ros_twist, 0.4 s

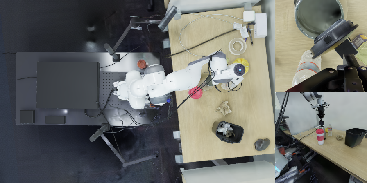R 580 110 261, 0 0 -100, 0 100 0, 0. Camera 54 -12 1997, -2 0 -100, 100 1 -2

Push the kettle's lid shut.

twist: {linear: {x: -0.097, y: -0.080, z: -0.034}, angular: {x: 0.00, y: 0.00, z: 0.00}}
gripper: {position: 0.000}
